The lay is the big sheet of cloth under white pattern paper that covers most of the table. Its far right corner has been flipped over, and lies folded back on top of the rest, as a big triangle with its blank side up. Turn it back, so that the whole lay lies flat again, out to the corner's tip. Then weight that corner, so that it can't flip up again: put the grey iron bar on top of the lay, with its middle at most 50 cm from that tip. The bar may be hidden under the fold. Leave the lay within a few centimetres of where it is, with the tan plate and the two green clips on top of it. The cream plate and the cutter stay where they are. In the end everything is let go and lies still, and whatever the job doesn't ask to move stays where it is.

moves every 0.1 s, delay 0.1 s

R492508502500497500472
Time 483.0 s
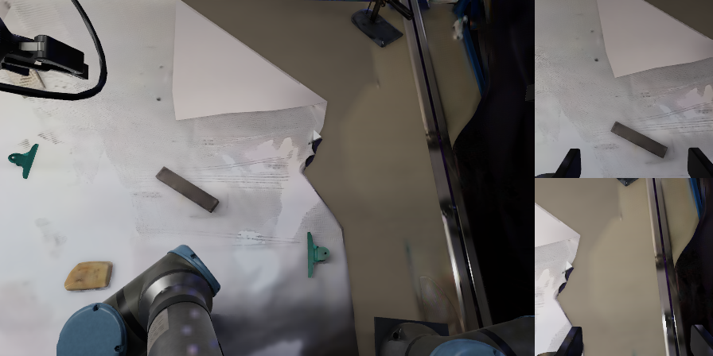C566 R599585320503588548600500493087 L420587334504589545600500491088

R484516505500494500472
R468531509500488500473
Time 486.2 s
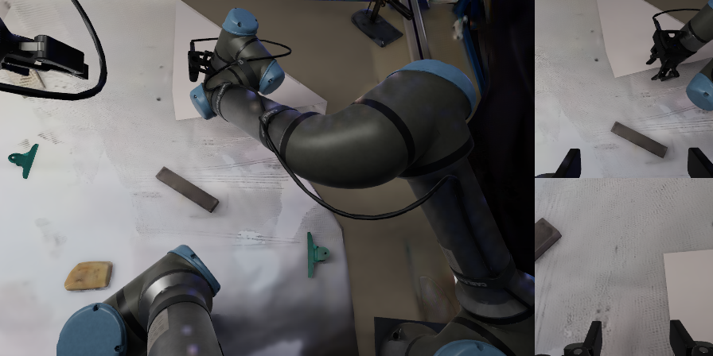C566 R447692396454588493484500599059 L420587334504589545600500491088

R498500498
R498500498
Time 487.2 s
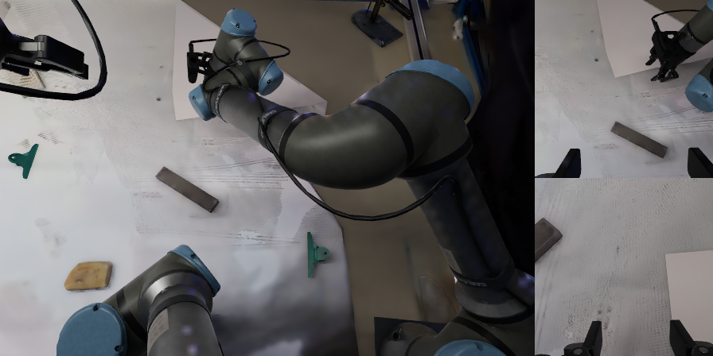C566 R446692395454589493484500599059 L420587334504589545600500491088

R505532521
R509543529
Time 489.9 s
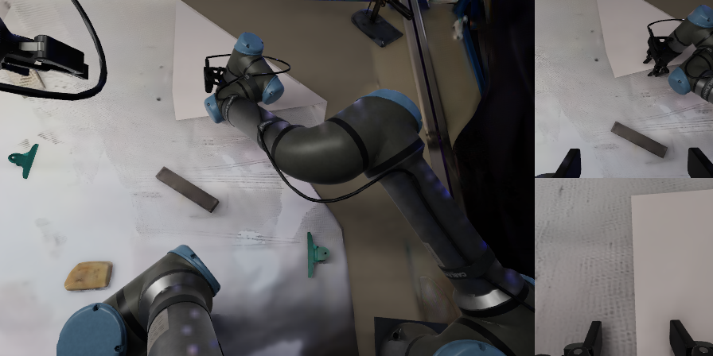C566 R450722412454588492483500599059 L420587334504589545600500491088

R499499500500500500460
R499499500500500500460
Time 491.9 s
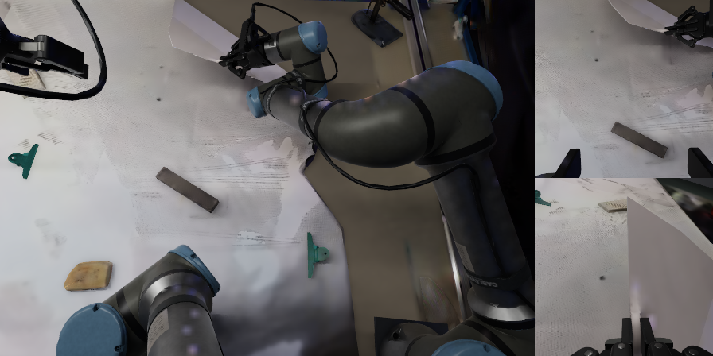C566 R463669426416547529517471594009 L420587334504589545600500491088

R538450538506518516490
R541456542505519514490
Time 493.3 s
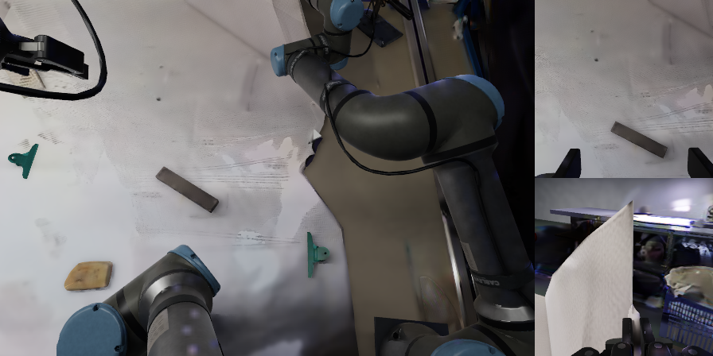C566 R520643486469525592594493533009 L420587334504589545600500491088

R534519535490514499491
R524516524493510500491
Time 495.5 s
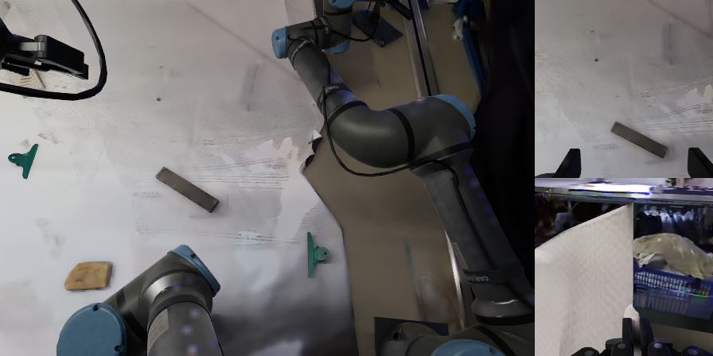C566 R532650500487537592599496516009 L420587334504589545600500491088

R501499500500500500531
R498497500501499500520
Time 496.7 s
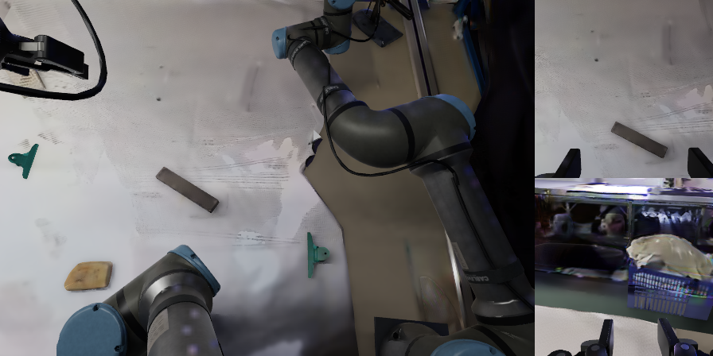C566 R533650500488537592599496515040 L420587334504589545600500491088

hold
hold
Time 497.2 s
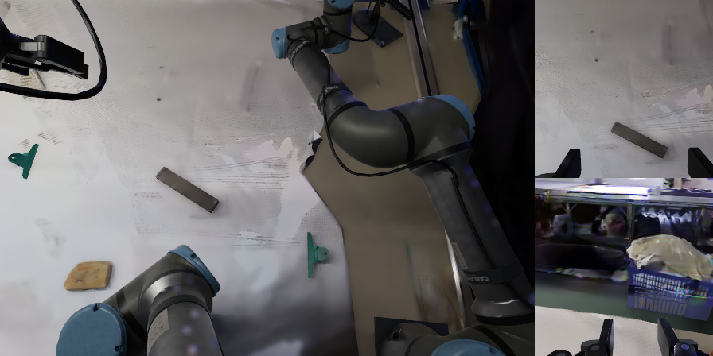C566 R533650500488537592599496515040 L420587334504589545600500492088

R520495467497500500500 L504540501499489499493
R529490458496501500500 L505551501498486499500
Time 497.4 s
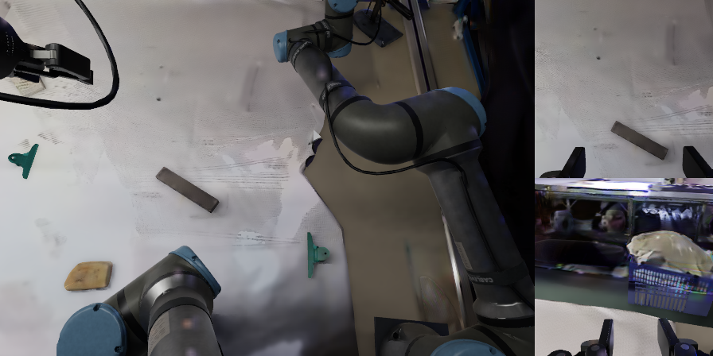C566 R534651495487539591599496515040 L421592334502589545600499496081

R539490445495502500500 L507566501498482499500
R541489440495502500500 L507571501498481500500
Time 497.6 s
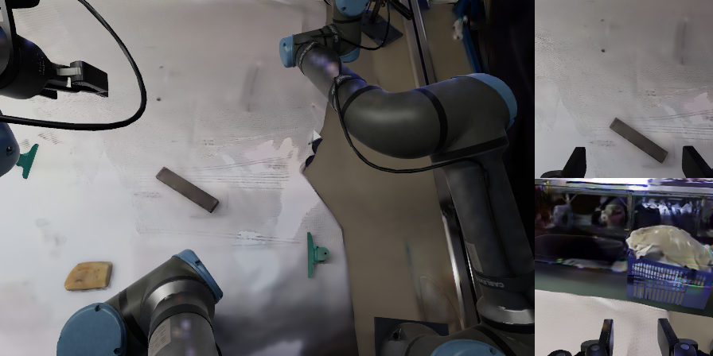C566 R539650487488542590599496515040 L422602334499590544600499506081

R543490437495502500500 L508576501498480499500
R542490437495501501500 L507576501498480499500
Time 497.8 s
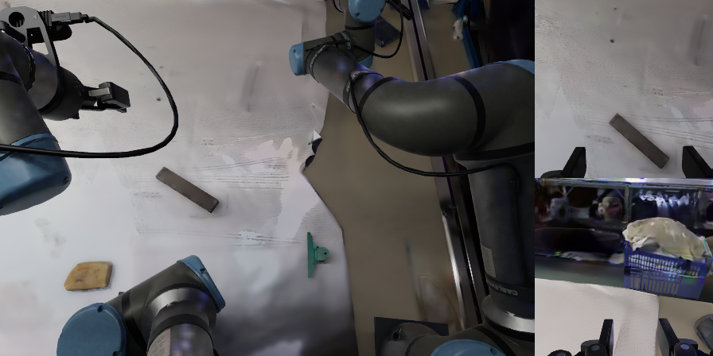C566 R546649475489545589599497514040 L423615334493590543598499518081

R542491437494502501500 L508577502498479499500
R542491437494502501500 L508577501498479499500
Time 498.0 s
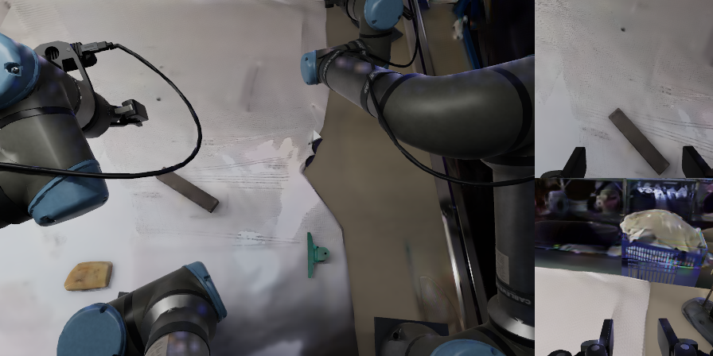C566 R553648464489548587599497514040 L424629335488591540595498531081

R543492437494502500500 L508577501498479499500
R543492436495501500500 L507576501498480499500
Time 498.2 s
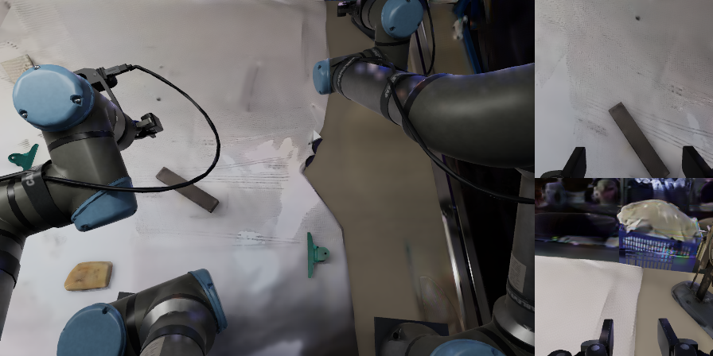C566 R560647452490552585599498513040 L426643335484591537590498544081

R542492436495501500500 L508576501498480499500
R542492436495502500500 L508576500497480499500
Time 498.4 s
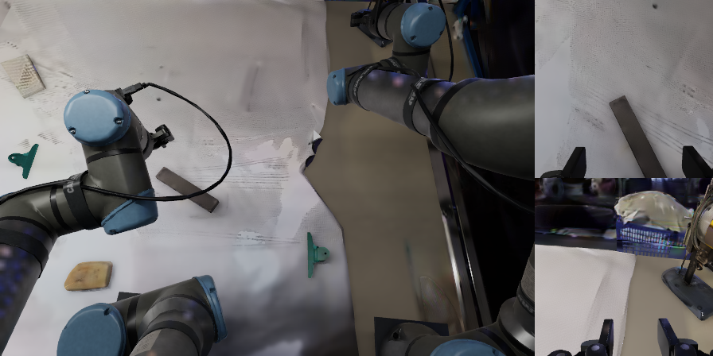C566 R567647440491555583599499512040 L427657335479592534583498555081

R542492437494502500500 L508577500497479499500
R542492437494502500500 L508577500498479499500
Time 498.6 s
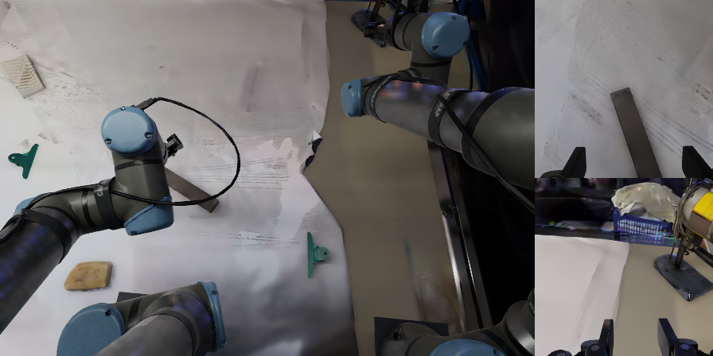C566 R574646428491558581599499511040 L429671336476592530575499566081

R538493443495502500500 L507570500498481499500
R534494448496502500500 L507563500498484499500
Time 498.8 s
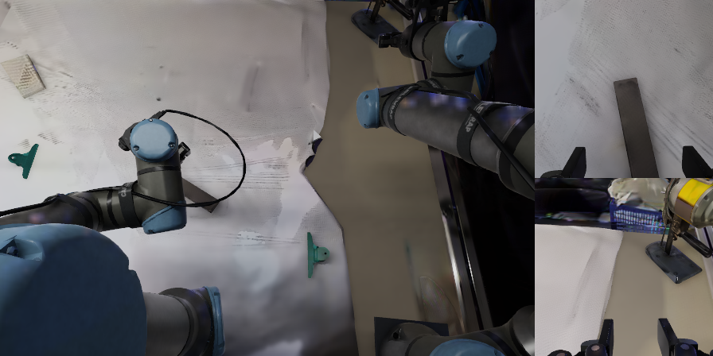C566 R581645416492562578599499511040 L430685336473593525566499575081

R525495462497501500500 L505546500498488499500
R519496472 L504533500499491500500
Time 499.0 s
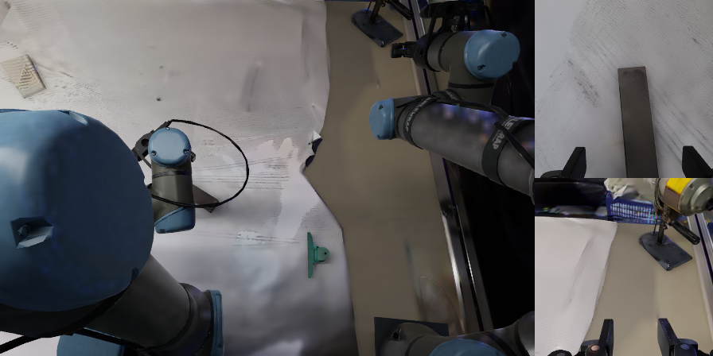C566 R586644407493564577600500510040 L431696336471593521558500581081

R510497487 L501515500500496500500
R507498494 L500507501
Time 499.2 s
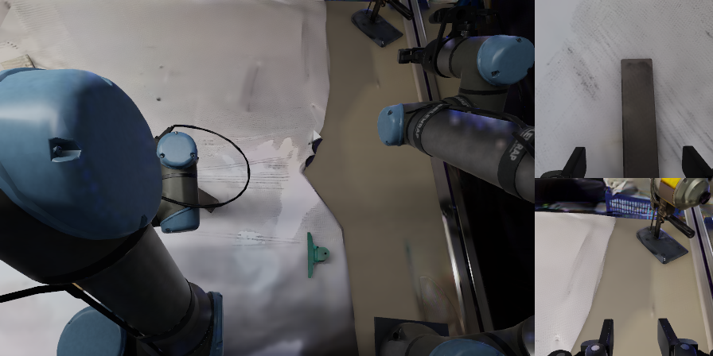C566 R589644403493565576600500510040 L432701336470594519554500584081

R503497500
R503498500
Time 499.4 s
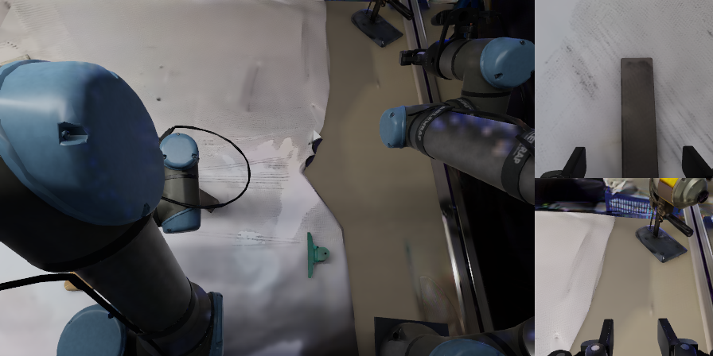C566 R589644402493565576600500510040 L432702336470593519554500584081

R503498500
R503498500
R502498500
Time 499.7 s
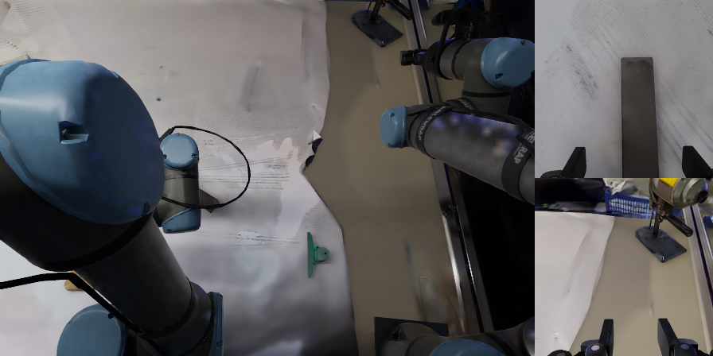C566 R590644402493564576600500510040 L432702336470593519554500584081

hold
hold
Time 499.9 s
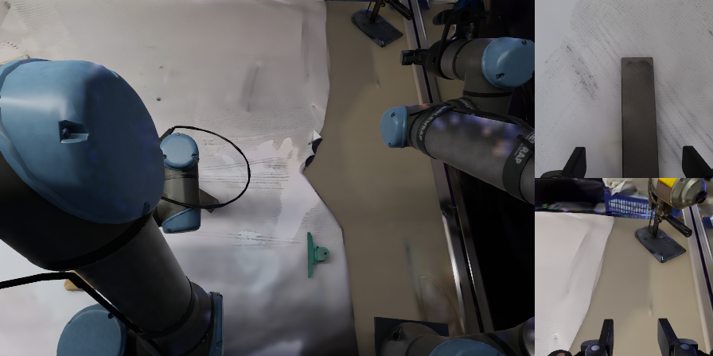C566 R590644402493564576600500510040 L432702336470593519554500584081

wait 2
L500509502
L499518505
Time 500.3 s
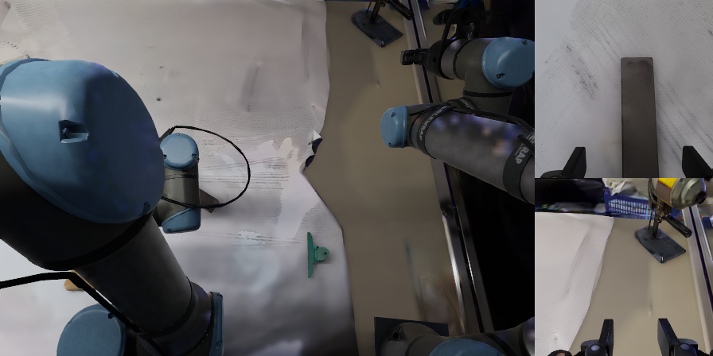C566 R590643402493564576600500509040 L432703336470593519554500584081

L499530507500499500500
L499535507
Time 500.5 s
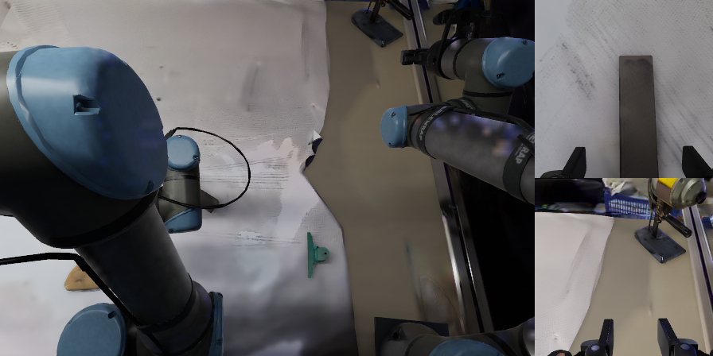C566 R590643402493564576600500509040 L431706337470593519554500584081

L499535504
L500530501
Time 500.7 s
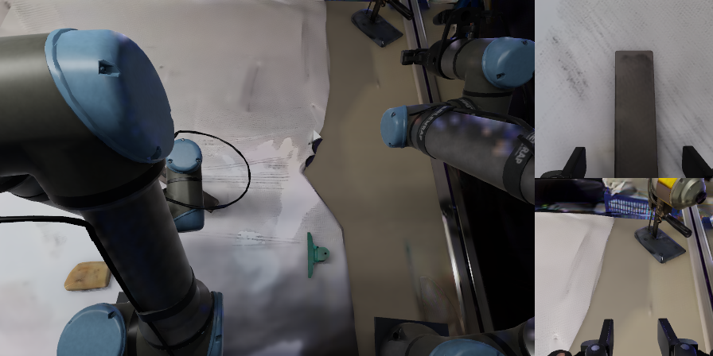C566 R590643402493564576600500509040 L431713339470593519553499585081

L500524500
L500521500
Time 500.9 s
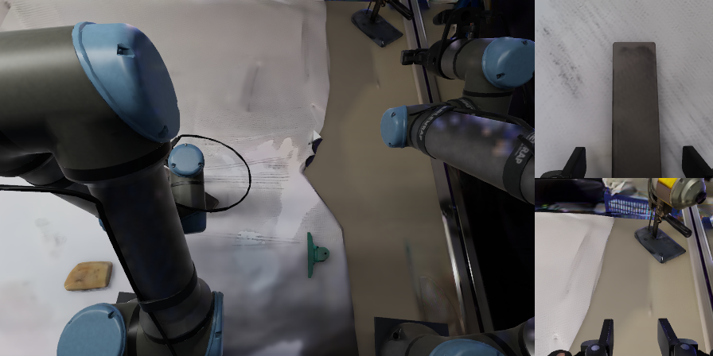C566 R590643402493564576600500509040 L431718339470593519553499585081

L500512500
L500505499
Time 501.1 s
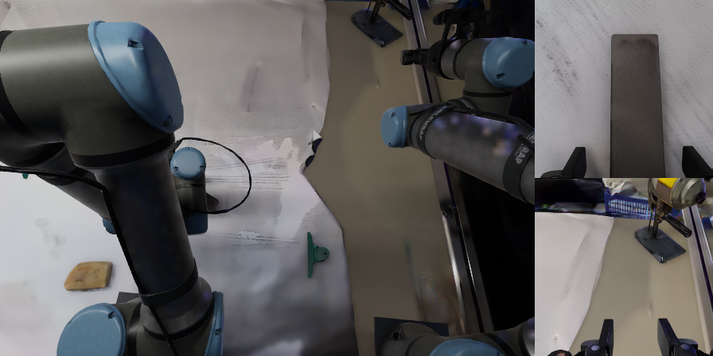C566 R590643402493564576600500509040 L431722339470593519553500585081

hold
hold
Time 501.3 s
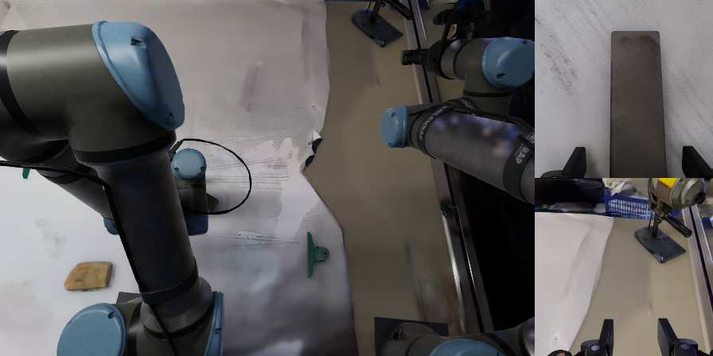C566 R590643402493564576600500509040 L431723339470593519553499585081

L500500500500500501460
L500499500500500501460
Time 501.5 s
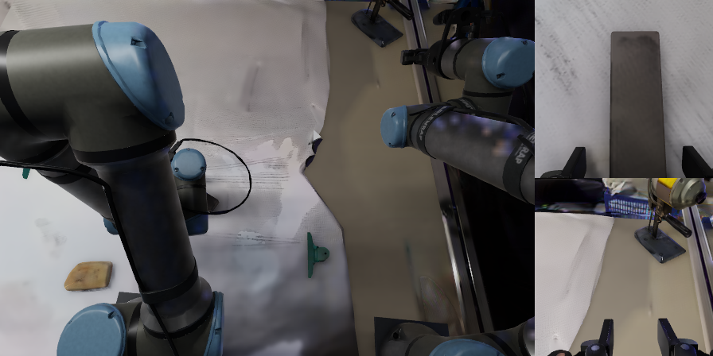C566 R590643402493564576600500509040 L431722339470593519553500585080

L500499500500500500460
L500499500500500500460
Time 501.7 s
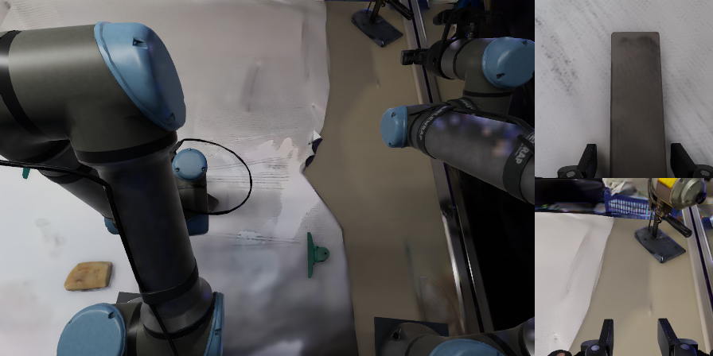C566 R590643402493564576600500509040 L431722339469593519553500585057

L500499499500500500460
L500500499499500501460
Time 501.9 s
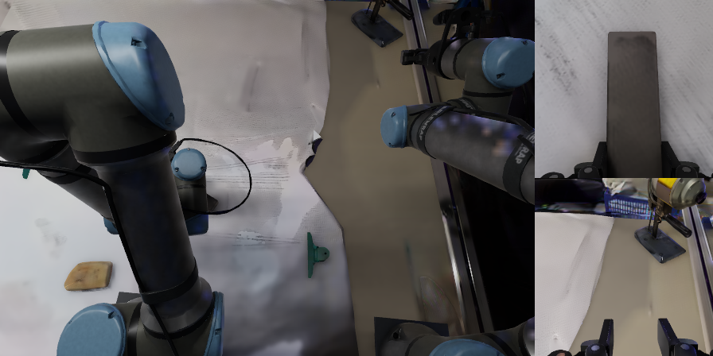C566 R590643402493564576600500509040 L431722339470593519553500585046

L500500500500500500460
L500500500500500500460
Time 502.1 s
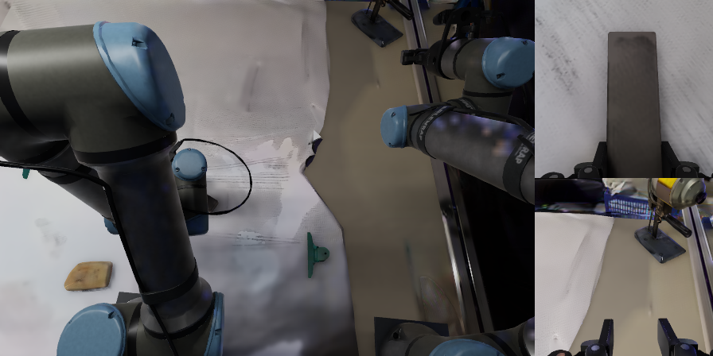C566 R590643402493564576600500509040 L431722339469593519553500585046

hold
hold
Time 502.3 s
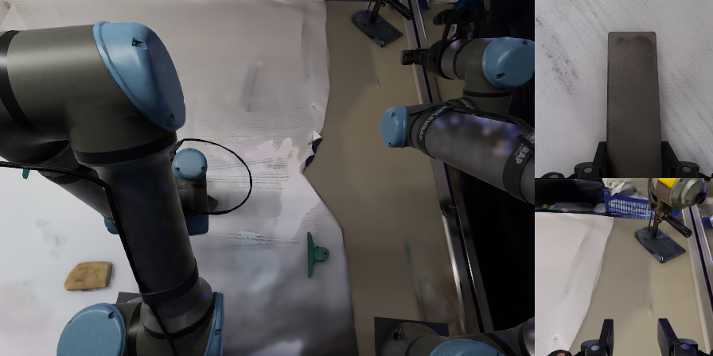C566 R590643402493564576600500509040 L431722339469593519553500585046

hold
L500490500
L500480500
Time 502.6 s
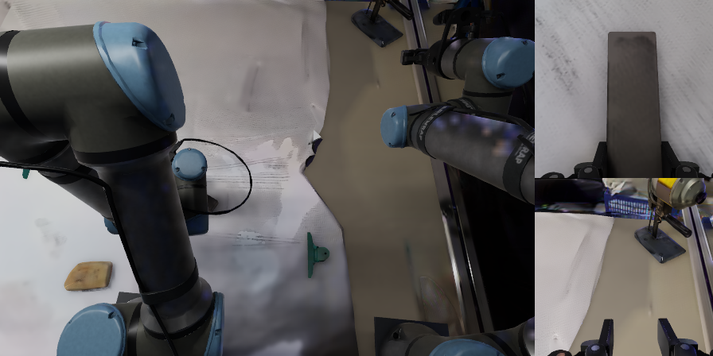C566 R590643402493564576600500509040 L431722339469593519553500585046

L500462502
L500452503
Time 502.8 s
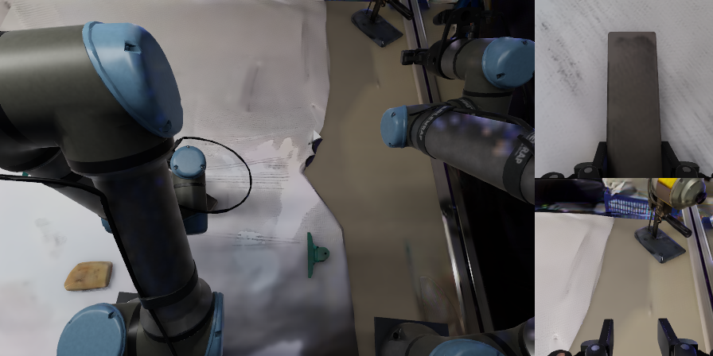C566 R590643402493564576600500509040 L431718338470593519553500585046

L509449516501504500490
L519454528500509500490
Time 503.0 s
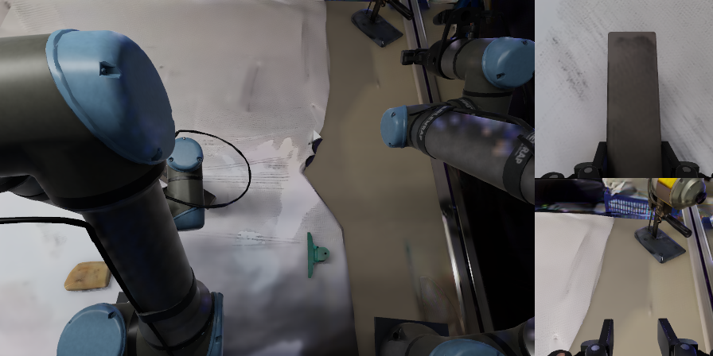C566 R590643402493564576600500509040 L431709339470593519553500585045

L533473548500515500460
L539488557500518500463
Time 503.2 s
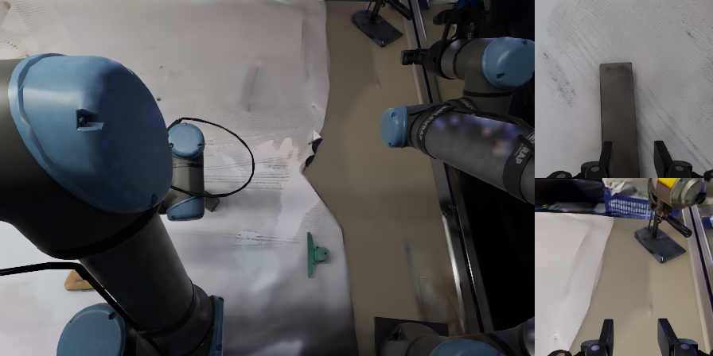C566 R590643402493564576600500509040 L436701345471593521559500581031

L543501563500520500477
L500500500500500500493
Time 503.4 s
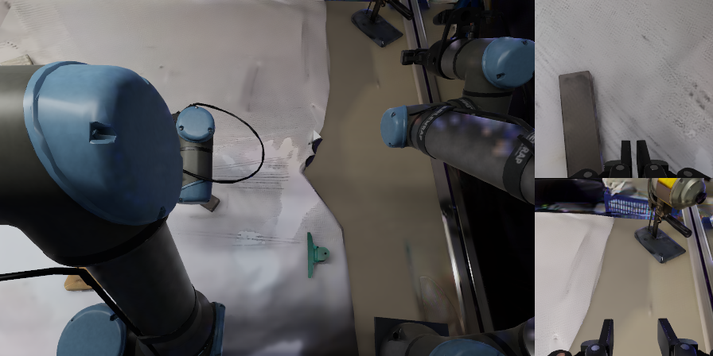C566 R590643402493564576600500509040 L443700356473593524568500573005

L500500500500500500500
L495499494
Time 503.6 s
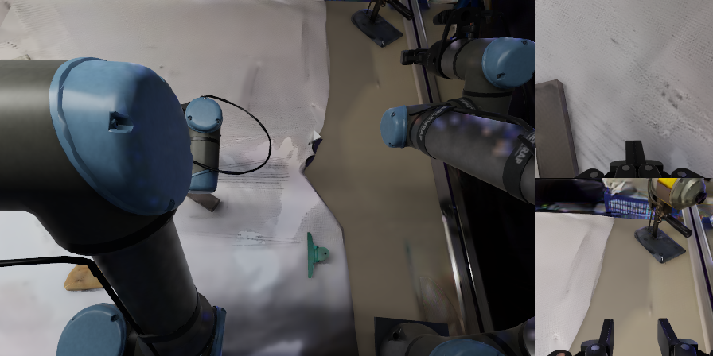C566 R590643402493564576600500509040 L444700358474593525569500572001

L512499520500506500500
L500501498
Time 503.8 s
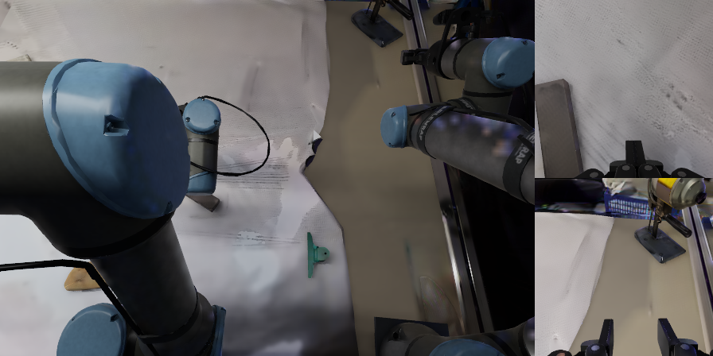C566 R590643402493564576600500509040 L445700360474593526570500571001

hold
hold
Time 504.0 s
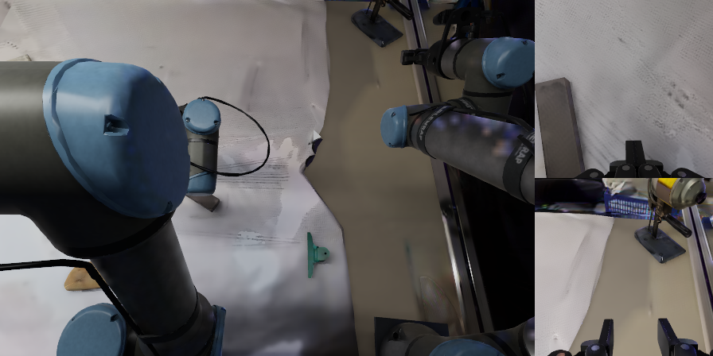C566 R590643402493564576600500509040 L445700359474593525570500571001

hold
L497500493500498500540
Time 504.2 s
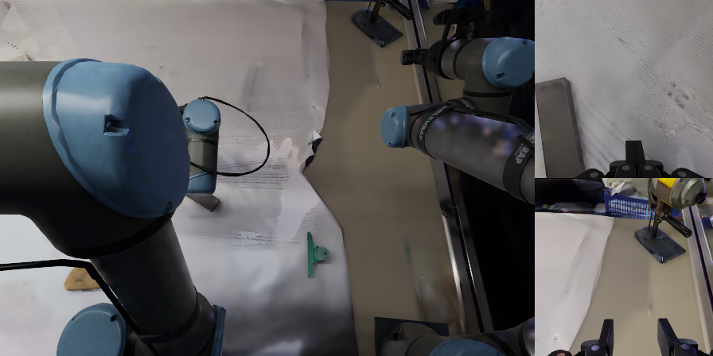C566 R590643402493564576600500509040 L445700359474593525570500571001

L493501486500496500540
L486503473501491500540
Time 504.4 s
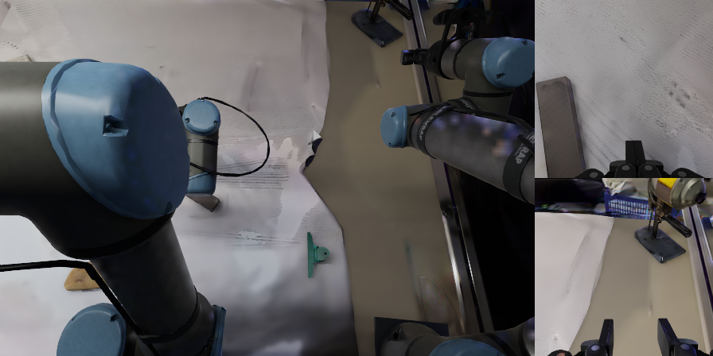C566 R590643402493564576600500509040 L444700358474593525570500572008

L482504465501489500540
L480505460500487500540
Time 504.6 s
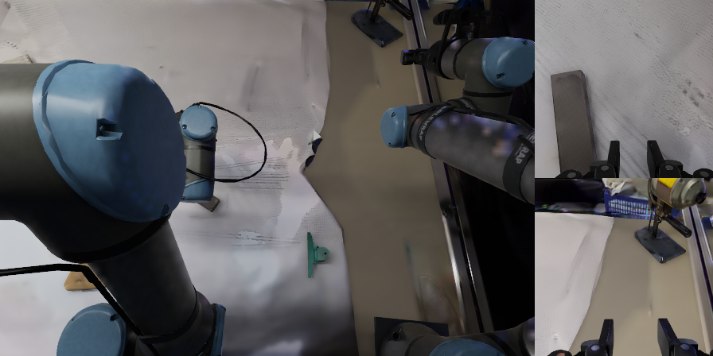C566 R590643402493564576600500509040 L442701353473593524565500576033

L480505461500488500540
L484504469500491500529
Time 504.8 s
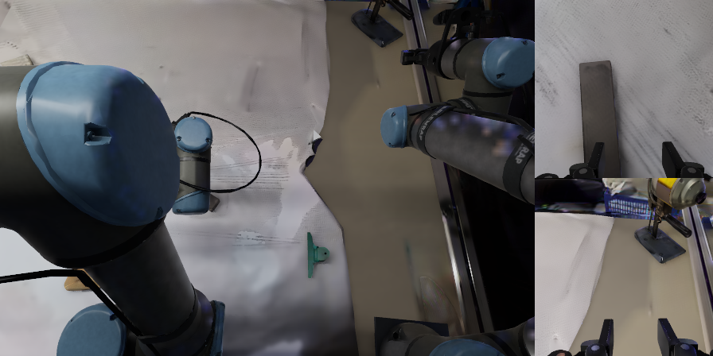C566 R590643402493564576600500509040 L438702345471593521559500581058

L488502477500493500517
L495500490500497500500
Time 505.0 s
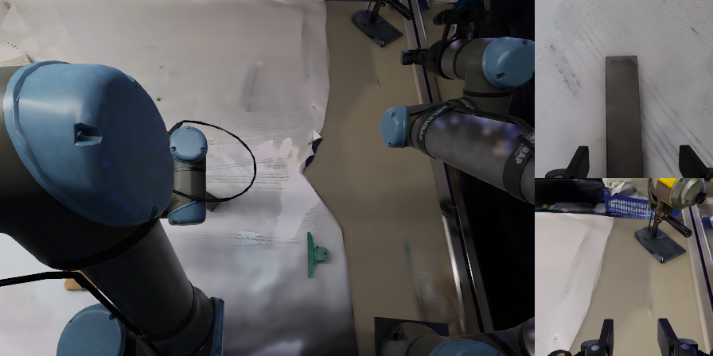C566 R590643402493564576600500509040 L435702340470593520554500584078

L498500496
hold
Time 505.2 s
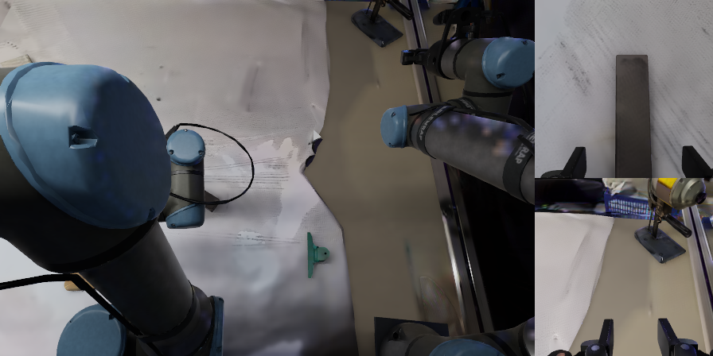C566 R590643402493564576600500509040 L434702338470593519553500585080

hold
hold
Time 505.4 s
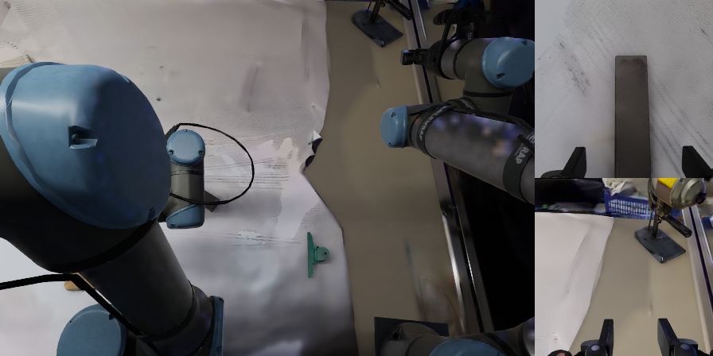C566 R590643402493564576600500509040 L434702338470593519553500585080

L497510500
L495518502
L493531503
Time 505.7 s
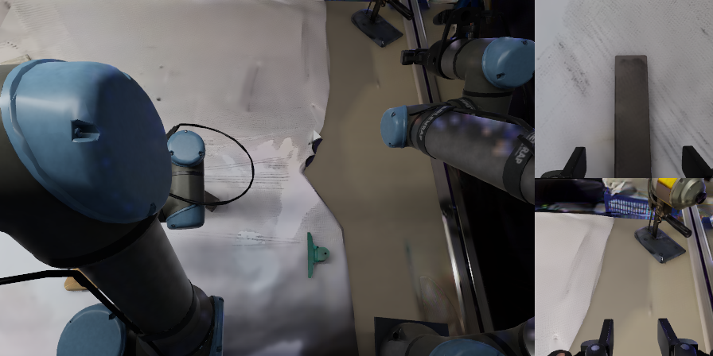C566 R590643402493564576600500509040 L434704338469593519553500585080

L493536503
L495535502
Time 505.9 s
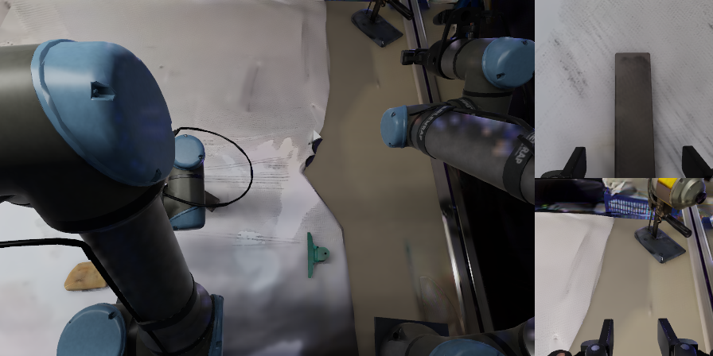C566 R590643402493564576600500509040 L433710339469593519553500585080

L498529501
L500524501
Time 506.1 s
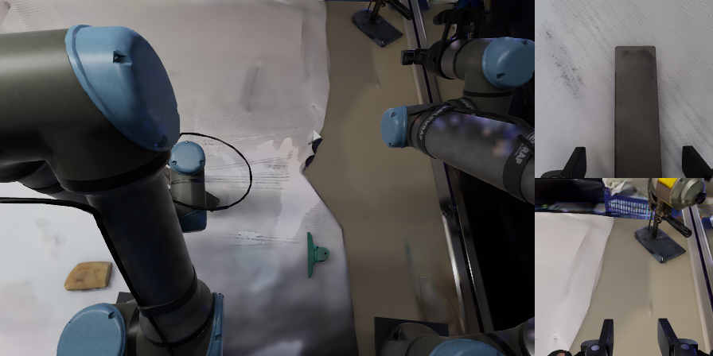C566 R590643402493564576600500509040 L432716339469593519553500585080

L500522500
L500513500
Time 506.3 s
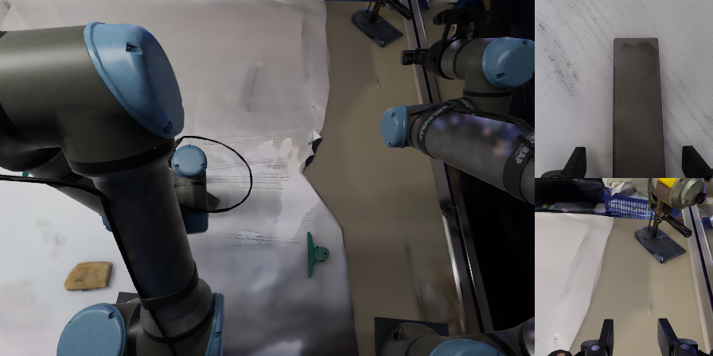C566 R590643402493564576600500509040 L432720339469593519553500585080

L500505500
hold
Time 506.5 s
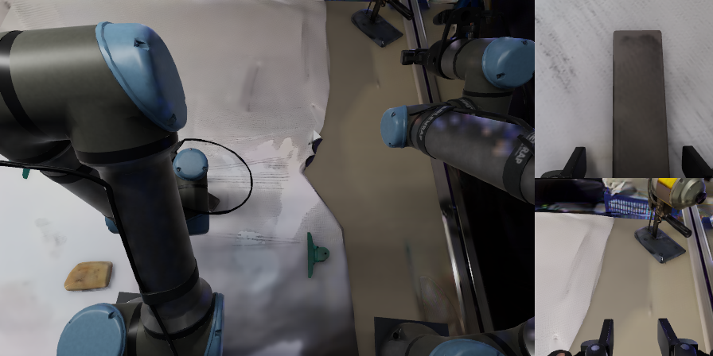C566 R590643402493564576600500509040 L432723339469593519553500585080

hold
L500500501500500500460
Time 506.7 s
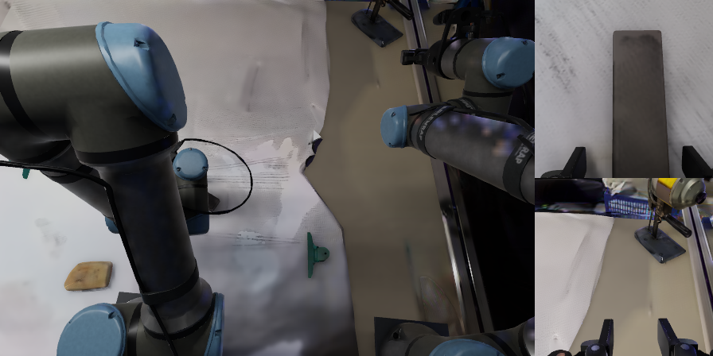C566 R590643402493564576600500509040 L432723339469593519553500585080

L500500501500500500460
L500499500500500500460
